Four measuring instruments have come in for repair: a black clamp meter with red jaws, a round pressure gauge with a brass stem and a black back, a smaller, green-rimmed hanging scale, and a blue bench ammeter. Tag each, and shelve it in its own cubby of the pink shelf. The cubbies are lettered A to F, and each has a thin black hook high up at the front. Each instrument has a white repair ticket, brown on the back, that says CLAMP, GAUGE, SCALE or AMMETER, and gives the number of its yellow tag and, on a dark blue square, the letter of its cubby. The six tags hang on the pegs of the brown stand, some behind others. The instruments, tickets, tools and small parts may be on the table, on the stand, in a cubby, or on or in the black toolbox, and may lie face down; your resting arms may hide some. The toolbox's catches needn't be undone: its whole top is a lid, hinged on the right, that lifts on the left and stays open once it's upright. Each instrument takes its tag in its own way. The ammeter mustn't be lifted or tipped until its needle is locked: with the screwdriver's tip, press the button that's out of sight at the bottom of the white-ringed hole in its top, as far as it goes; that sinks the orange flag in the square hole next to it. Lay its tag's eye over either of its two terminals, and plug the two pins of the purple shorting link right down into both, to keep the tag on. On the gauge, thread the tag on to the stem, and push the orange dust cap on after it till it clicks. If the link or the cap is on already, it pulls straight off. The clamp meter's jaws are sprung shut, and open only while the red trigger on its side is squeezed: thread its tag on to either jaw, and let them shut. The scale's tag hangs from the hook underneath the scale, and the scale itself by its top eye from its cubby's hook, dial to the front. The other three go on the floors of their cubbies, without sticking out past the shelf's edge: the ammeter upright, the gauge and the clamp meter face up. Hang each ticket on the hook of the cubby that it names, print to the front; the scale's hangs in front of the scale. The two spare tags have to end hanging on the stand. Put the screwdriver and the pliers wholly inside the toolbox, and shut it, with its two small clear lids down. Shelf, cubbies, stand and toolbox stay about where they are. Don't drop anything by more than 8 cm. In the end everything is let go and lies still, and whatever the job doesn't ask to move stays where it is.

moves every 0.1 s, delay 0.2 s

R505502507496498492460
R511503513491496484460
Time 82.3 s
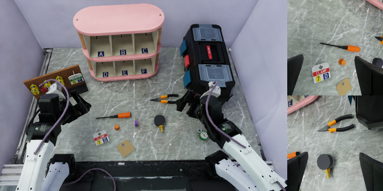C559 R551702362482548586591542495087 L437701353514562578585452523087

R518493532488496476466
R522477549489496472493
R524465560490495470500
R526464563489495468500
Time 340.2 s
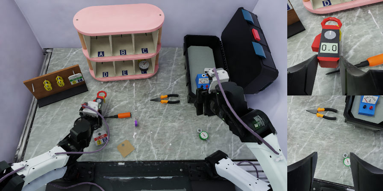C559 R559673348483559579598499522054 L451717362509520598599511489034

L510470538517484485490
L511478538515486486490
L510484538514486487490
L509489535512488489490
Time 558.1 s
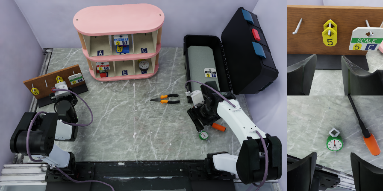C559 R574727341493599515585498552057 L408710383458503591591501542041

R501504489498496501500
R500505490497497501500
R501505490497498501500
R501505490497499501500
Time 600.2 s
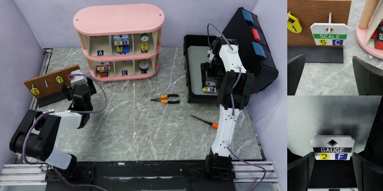C559 R590721399501600499600499490063 L425712391459520589591501542079

R497472497
R497487493496500502490
R485489497503502502490
R475482508514504502490
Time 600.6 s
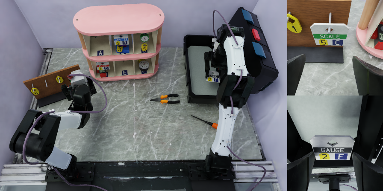C559 R590710401502600504600499490063 L425712391459520589591501542079

R459469513527503500490
R446450520540500498490
R434439527550496497490
R431439534556495497490
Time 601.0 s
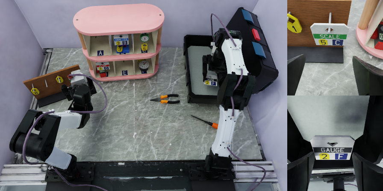C559 R583711398502600509599499487063 L425712391459520589591501542079

R438453535552496498490
R445464536548497499490
R451469537544499500490
R452468535543499501490
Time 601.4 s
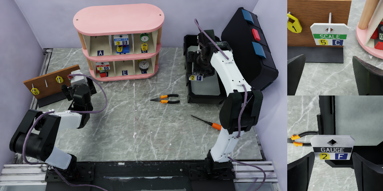C559 R563700400502587549600500496063 L425712391459520589591501542079

R449465531545499501490
R445461529548498501490
R444461527549498501490
R445461528549498502490
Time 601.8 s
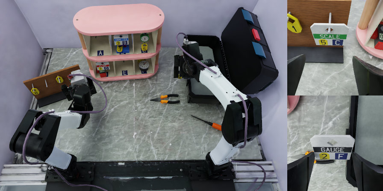C559 R548703403500569572600497502063 L425712391459520589591501542079

R449461527548499503490
R451462525547500504490
R450469523544500505490
R449477519542500506490
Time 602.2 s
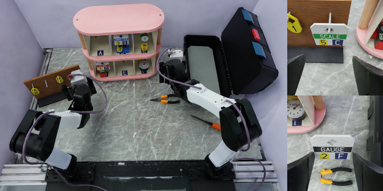C559 R532703406496540592600495507063 L425712391459520589591501542079

R443491516535498507490
R437500513528495508490
R451491519522497508490
R466475528518499508490
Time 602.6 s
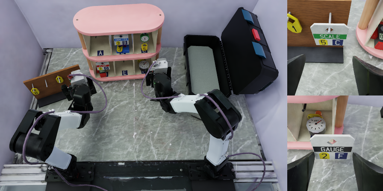C559 R516713410491517598599492511064 L425712391459520589591501542079

R481456528517502509490
R488452521515502509490
R495464512511502506490
R498475508508502504490
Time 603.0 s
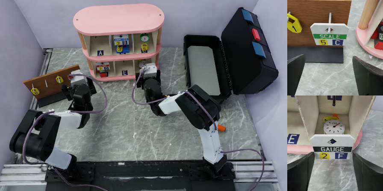C559 R507713415488508599599495513064 L425712391459520589591501542079

R497476508507501503490
R497477508507501503490
R497479507507501503490
R498485505505501502490
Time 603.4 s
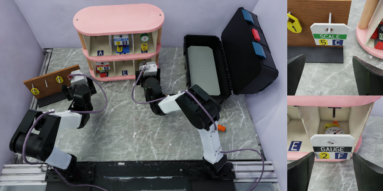C559 R507711415488505599599496512064 L425712391459520589591501542079

R499493502
hold
R500503500
R500504499
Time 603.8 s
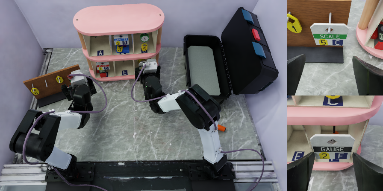C559 R506706417489500599599498511064 L425712391459520589591501542079

R500503499
R500503499
R500502499
R500502499
R500502499
R499502499
R499502499
R500502499
R500502499
R500502499
R500502499
R500502499
R500502499
R500503503
R500503506
R500503507
R499501510
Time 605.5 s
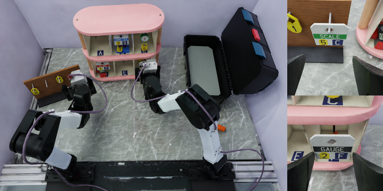C559 R507707417490500599599497510064 L425712391459520589591501542079

R498497512500500501490
R497494512
R497494509
R497497506
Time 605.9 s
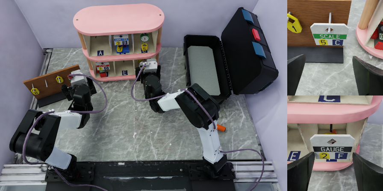C559 R508707419491501600600497509064 L425712391459520589591501542079

R496498504
R496498503
R496497504
R496497504
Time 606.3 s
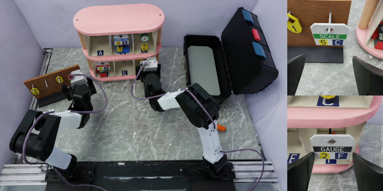C559 R508708420491501600600496509064 L425712391459520589591501542079

R496497503
R498498502
hold
hold
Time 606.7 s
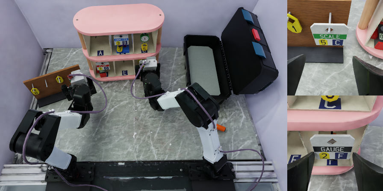C559 R507707421490501600599497510064 L425712391459520589591501542079

hold
hold
R500500502
R499500504
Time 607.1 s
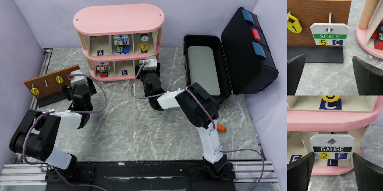C559 R507707421490501599599498510064 L425712391459520589591501542079

R499501507
R499502508
R499503507
R499505506
R499506506
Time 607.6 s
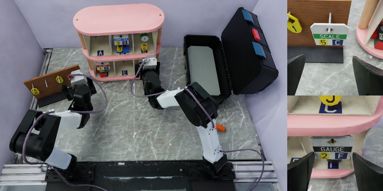C559 R506707423490500600600498510064 L425712391459520589591501542079

R499507505
R499505504
R500502502
hold
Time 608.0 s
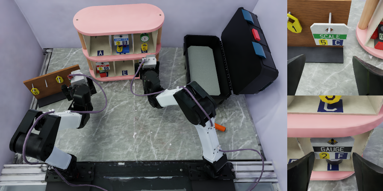C559 R506709425490501600599498510064 L425712391459520589591501542079

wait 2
L499499505501500499500
L498498510503500499500
L497500514
L496501517
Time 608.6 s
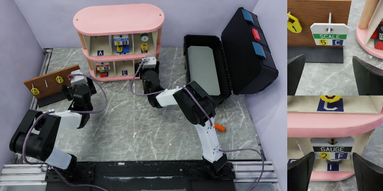C559 R506709425490501599599498510064 L425712392459520589591500541079

L493502518501500500500
L493499519
L494499518
L494500517
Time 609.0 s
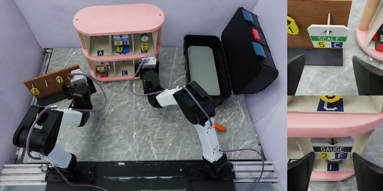C559 R506709425490501599599498510064 L423714395459520589591499542079

L495500515
L494499514
L494498514
L494498514
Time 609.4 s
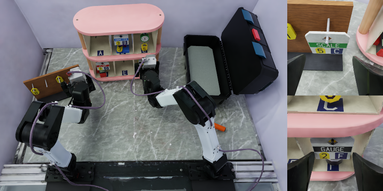C559 R506709425490501599599498510064 L422714398460520589591499541079

L495499512
L496499509
L497498507
L497498506
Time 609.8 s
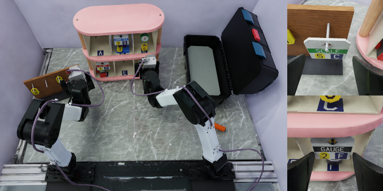C559 R506709425490501599599498510064 L421714400460520589591499541079

L497498506
L497498506
L497498505
L498500503
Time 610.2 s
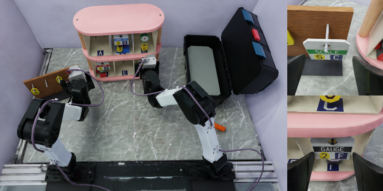C559 R506709425490501599599498510064 L421714401460519590591499541079

hold
hold
hold
hold
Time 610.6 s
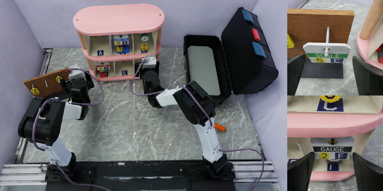C559 R506709425490501599599498510064 L420714401460519589591499541079

hold
L500500500500499500460
L500500500500499500460
L500500500500499500460
L501500500500500500460
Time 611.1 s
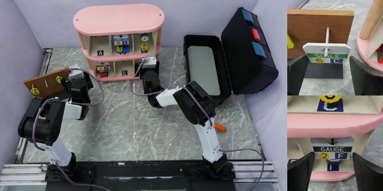C559 R506709425490501599599498510064 L420714402460519590591499541064

L501500500500500500460
L501500500500500500460
hold
hold
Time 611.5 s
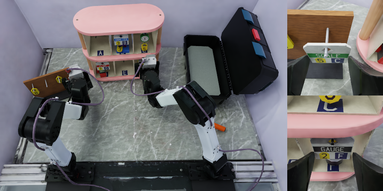C559 R506709425490501599599498510064 L421714402460519590591499541064

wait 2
L500497499
L500494498
L500493498
L501493495
L501492492
L501492490
L502492488
L502496486
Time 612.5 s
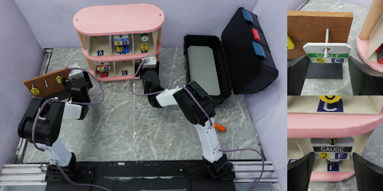C559 R506709425490501599599498510064 L421713402460518590591499541064

L503497486
L504498485
L504498485
L504498485
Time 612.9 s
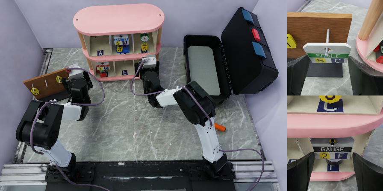C559 R506709425490501599599498510064 L421712400459519589591500542064

L505498485
L505498485
L504499485
L501501487
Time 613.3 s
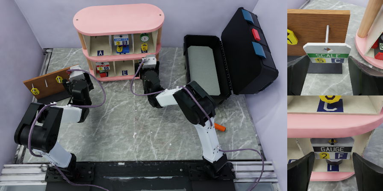C559 R506709425490501599599498510064 L423711398460518590591500541064

L498503488
L497505490
L497505490
L497504490
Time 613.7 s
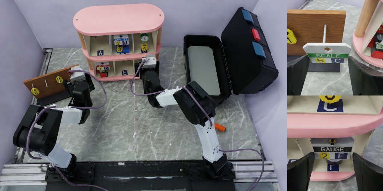C559 R506709425490501599599498510064 L424710397460517590591500540064

L497505490
L498503492
L499502495
L500502498
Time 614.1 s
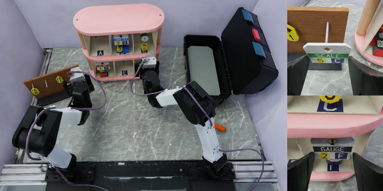C559 R506709425490501599599498510064 L424711395459518590591500541064

L500502499
hold
hold
hold
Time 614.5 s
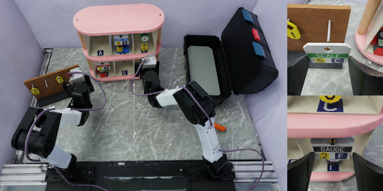C559 R506709425490501599599498510064 L423711394459519589591500542064

hold
hold
R500500500500500500514
R500500500500500500513
R500500500500500500512
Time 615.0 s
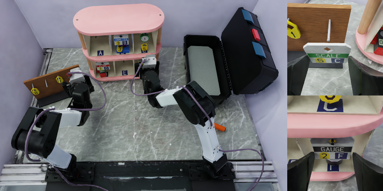C559 R506709425490501599599498510064 L423711394459519589591500542064

hold
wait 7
R501501488 L503503488497498502490
R503501476 L505506475495495503490
R503505460496496497500 L524495481495499503490
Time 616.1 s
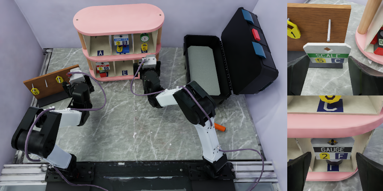C559 R506709425490501599599498510076 L424711394459519589591500542064

R501499450495493496500 L538483494496502503490
R511476443493488496500 L551472509498505502490
R523464441490486494500 L557466518499506502490
R539466441486483490468 L558466518498506501490
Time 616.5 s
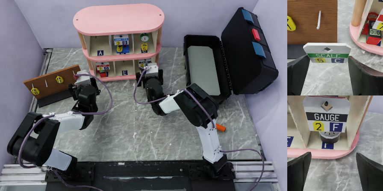C559 R510716412487510599599492514076 L436707391463520591593504537064

R547476442483481486468 L557472517496506502490
R554496443478479482477 L557477517495505503490
R555515439473477479500 L557479517495506504490
R553526436470475479500 L558478517495506505490
